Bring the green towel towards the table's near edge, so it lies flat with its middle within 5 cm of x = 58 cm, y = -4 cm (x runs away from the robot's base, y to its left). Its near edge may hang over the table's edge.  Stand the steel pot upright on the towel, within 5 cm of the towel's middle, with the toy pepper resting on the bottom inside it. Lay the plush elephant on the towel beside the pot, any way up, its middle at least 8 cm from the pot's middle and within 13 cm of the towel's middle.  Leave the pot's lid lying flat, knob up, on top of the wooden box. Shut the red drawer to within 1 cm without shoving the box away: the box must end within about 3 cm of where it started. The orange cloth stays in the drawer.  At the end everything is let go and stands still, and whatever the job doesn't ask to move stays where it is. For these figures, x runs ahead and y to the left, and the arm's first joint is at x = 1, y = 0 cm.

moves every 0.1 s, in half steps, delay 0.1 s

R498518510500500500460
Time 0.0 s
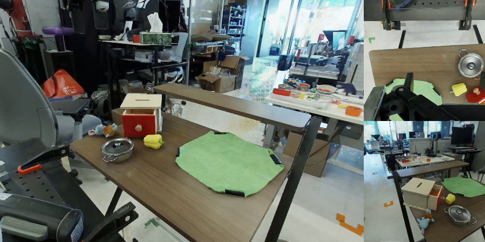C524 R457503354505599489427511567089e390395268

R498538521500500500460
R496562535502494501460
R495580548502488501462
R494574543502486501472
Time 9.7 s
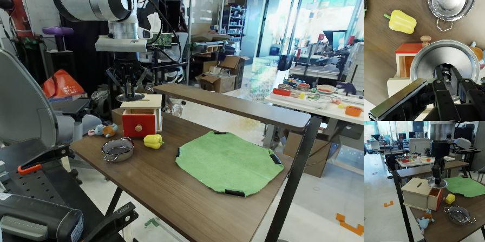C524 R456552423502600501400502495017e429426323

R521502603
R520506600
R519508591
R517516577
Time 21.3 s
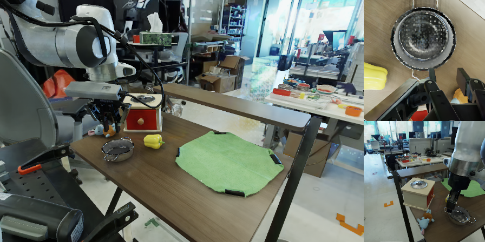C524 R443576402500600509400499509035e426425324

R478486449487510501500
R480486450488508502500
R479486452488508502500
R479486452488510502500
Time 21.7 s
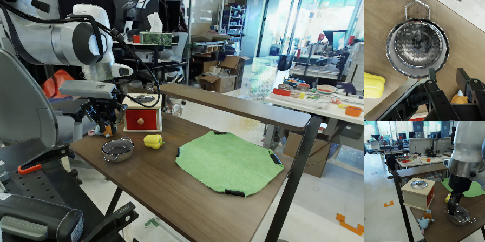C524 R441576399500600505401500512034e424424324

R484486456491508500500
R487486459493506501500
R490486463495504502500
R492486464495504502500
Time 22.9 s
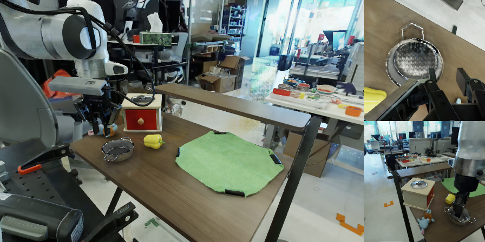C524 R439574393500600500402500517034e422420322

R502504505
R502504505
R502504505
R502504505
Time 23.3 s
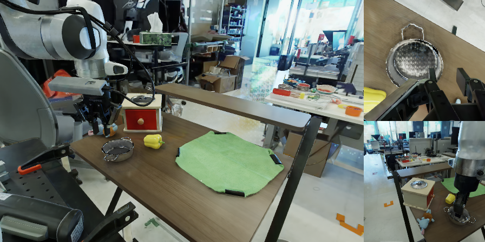C524 R439574393500600500401500517034e422420322

R502504505
R502504505
R502504505
R502504505
R502504505
R502504505
R500504504
R501504503
R499504502
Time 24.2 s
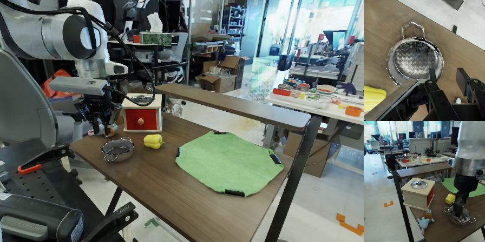C524 R439574393500600500401500516034e422420322

hold
hold
hold
hold
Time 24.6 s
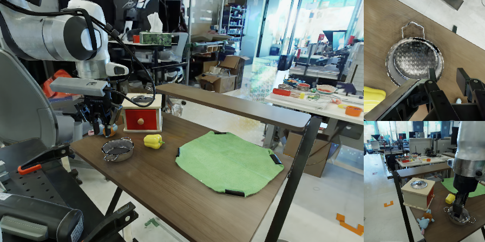C524 R439575393500600500401500516034e422421323

R499520502
R501538503
R500544504
R503548508
R503546512
R503540512
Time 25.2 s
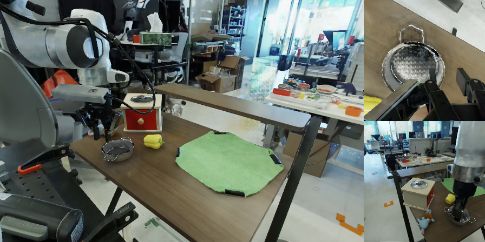C524 R439580393499600498401499517034e423424325

R503534512
R504528511
R504518511504498495500
R504516511504498495500
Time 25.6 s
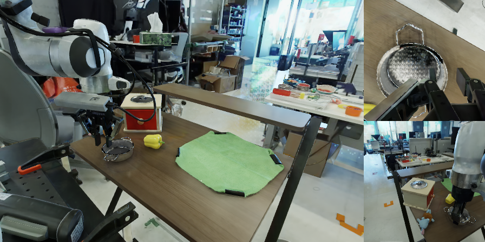C524 R439585393498600498401499517034e424428328

R504516511505498498500
R504518511
R505516509
R506512507
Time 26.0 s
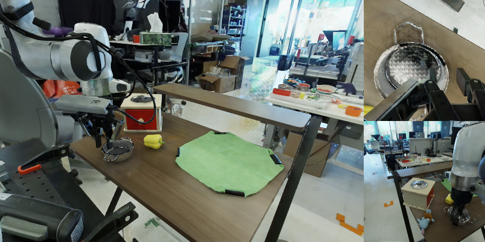C524 R439587394499600498401499516034e424430329

R506508507
R504504506
R504502506
R503502503503500497466
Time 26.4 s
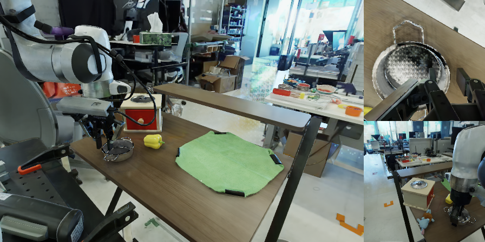C524 R439588394499600499401499516034e424431330

R502500501501500498466
R501500498501502498470
R498500499501502498481
R498500499500502500491
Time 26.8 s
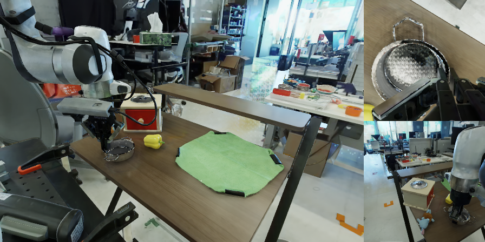C524 R440588395500600500401500515009e425431330

R497500497500502500492
R497500497500502500492
R497500497
R497500497
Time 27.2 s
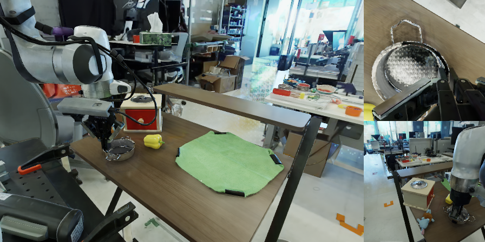C524 R440588395500600500401500516009e425431330

R497500497
R497500497
R497500497
R497500497
R497500497
R497500497
R497500497
R497500497
R497500497
R497500497
R497478497
R497454497
R506418496
R513386499
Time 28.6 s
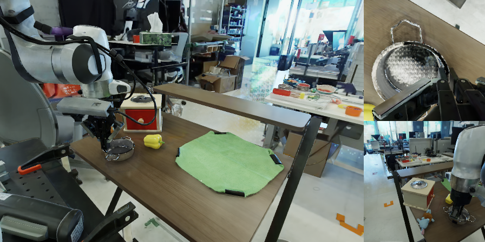C524 R439587395500600501401500516009e424430329

R542386499
R568402495
R589424491
R598450490497506503492
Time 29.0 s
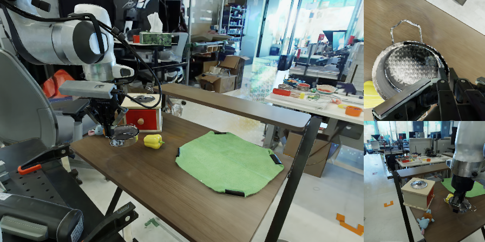C524 R445575396502600501401501517009e424423323

R599468497498512506492
R598478505498516506492
R573482512498510506492
R575488517498514506492
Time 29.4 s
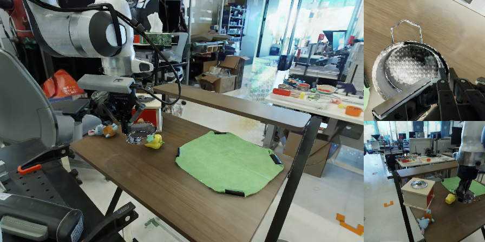C524 R459572393502600501403502524009e428422320

R581492520498518506492
R594494519498522504492
R579496519498518504492
R583496519498520504492
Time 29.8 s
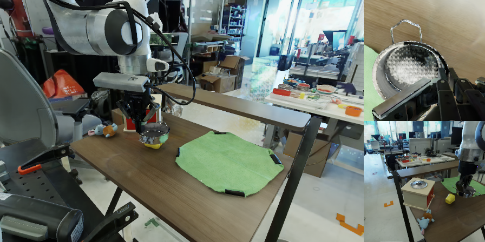C524 R470571393502600501406502533009e432424319

R586496518499524506492
R598496521499528506492
R579494519500522504492
R583496519500524504492
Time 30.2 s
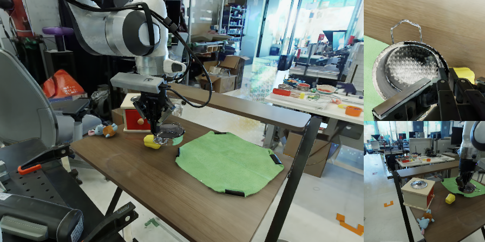C524 R482571393502600501410501543009e435427319

R585496520499526506492
R596494520498528506492
R579494519499522506492
R583494521500522504492
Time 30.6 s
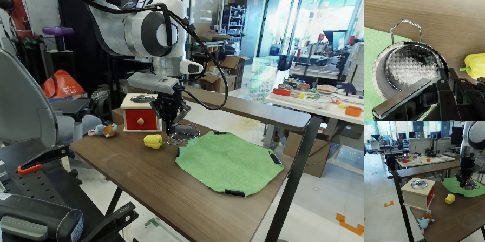C524 R493571393502600500416502554009e439430320

R587496520500526504492
R598496521500528504492
R579494519499522506492
R583496519501522507492
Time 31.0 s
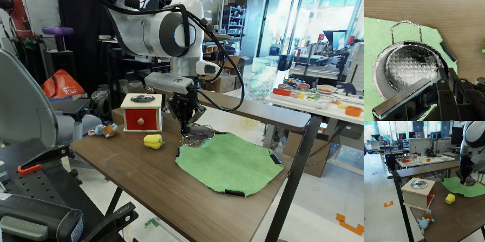C524 R505571393503600500423502564009e443435321

R588498519501526507492
R600498520502528505492
R581496520502522505492
R581510520502522505492
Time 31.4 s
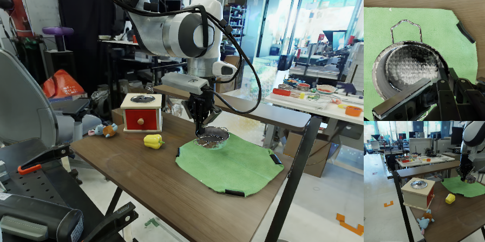C524 R517571393502600500431502572009e447441321

R578520521501524507492
R578526521501522507492
R561538520502516505492
R544544519502510505492
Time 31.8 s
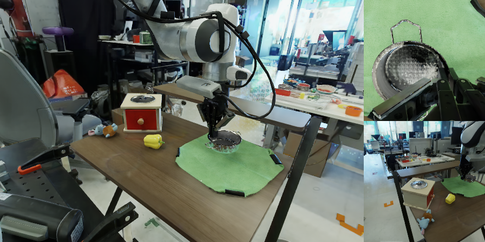C524 R526575394502600499439502579009e450450322

R527544518502504505492
R519532517502502505492
R517522516502502505492
R515514515502502505492
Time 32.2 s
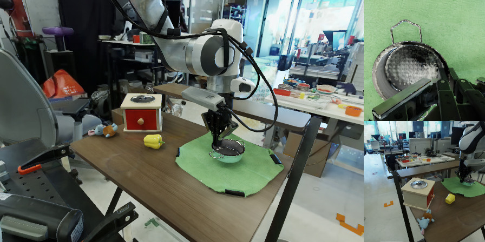C524 R529583394502600499441502581009e453458324

R514508513502502505492
R512508512502502505492
R510504511502502505492
R511506509502502505492
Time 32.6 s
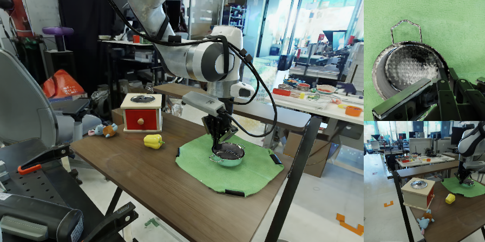C524 R530586395502600499441502581009e453461324

R511506509502502505492
R509502508502502505492
R509496508502502505492
R508496508502502505492
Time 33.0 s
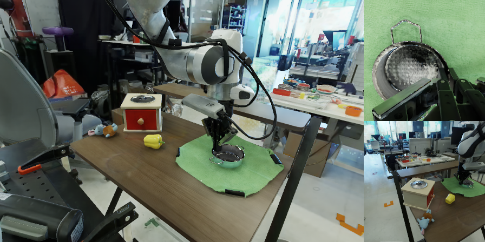C524 R530587395502600499441502581009e453463324

R508496508502502505492
R508496508502502505492
R508496508502502505492
R508496508
R508496506
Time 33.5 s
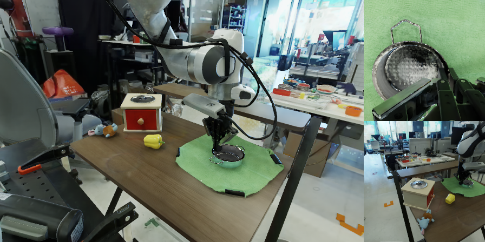C524 R530587395501600499442502581009e453464324

R507496505
R503498503
hold
hold
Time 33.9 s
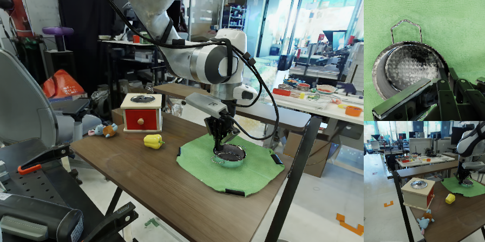C524 R532587396500600499442501582009e454465324

R497498501
R496498500
R496498500
R496498500
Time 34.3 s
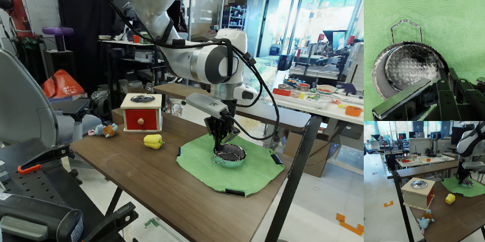C524 R531587396500600500442500581009e454466324

hold
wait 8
R499498497500500500520
R499498497500500500520
R499498497500500500519
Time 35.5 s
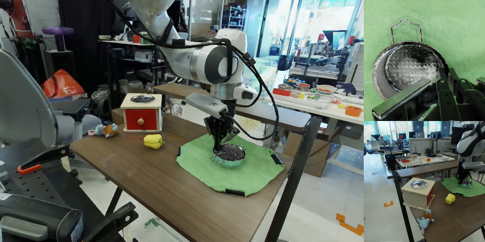C524 R531587396500600500442500581014e454466324

R500498496500500500509
R502498496
R502496496
R501496498
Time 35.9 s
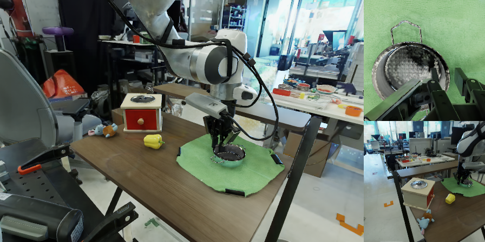C524 R531587396500600500442500581029e454465324

hold
hold
hold
hold
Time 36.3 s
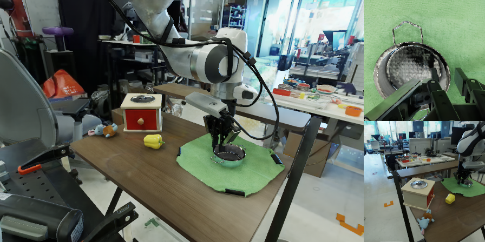C524 R531587396500600500442500581029e454465324

R501482503
R501462503
R491432505500506500500
R479412504500514500500
R447422506499526502500
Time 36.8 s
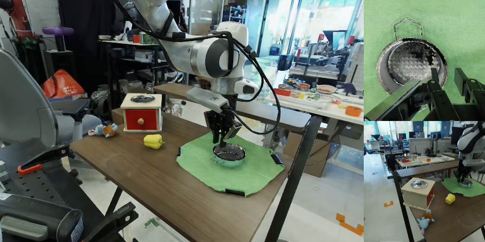C524 R532582397500600501442499581029e453461324

R419440506497536501500
R408460506496538500500
R401482507496540498540
R404494504496542498540
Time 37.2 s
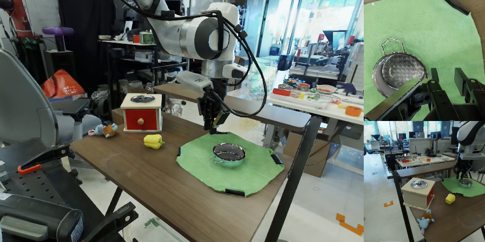C524 R521572400498600501454498589031e449450324

R414500502497542497540
R417500501497544497530
R418498504498544495520
R423496506498542495510
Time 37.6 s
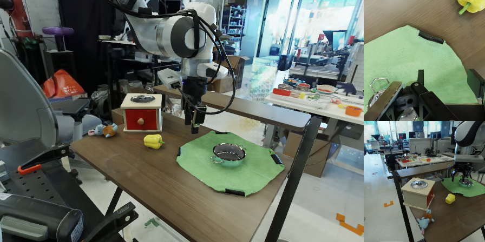C524 R507573401498600500471499596067e442443326

R420496509498544495500
R421494511498544495500
R425496511500542496500
R451494507501530494500
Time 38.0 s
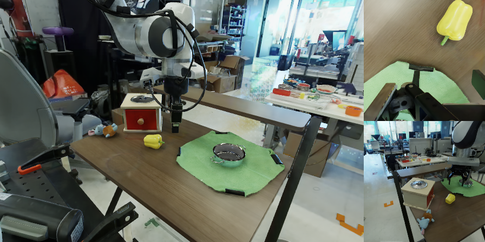C524 R493573403497600500490500600072e436438328

R463494506501530494500
R472494505501532494500
R473496508500532496500
R474496510500528496500
